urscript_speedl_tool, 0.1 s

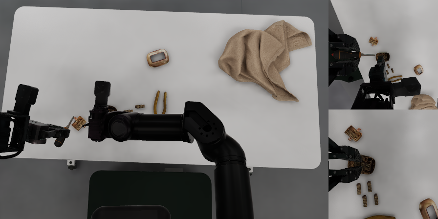R -204 1257 224, -6 96 26, 100 7 -5, 11. L -312 1100 151, 38 92 14, 90 -33 -28, 18. Camera 1291, 0 98 20, 100 0 0

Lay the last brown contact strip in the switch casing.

speedl(in_tool([-0.009, 0.003, 0.026, 0.00, 0.00, 0.00]), a=5) # right
rq_move(255) # right
speedl(in_tool([0.000, 0.000, 0.000, 0.00, 0.00, 0.00]), a=5) # left
rq_move(255) # left
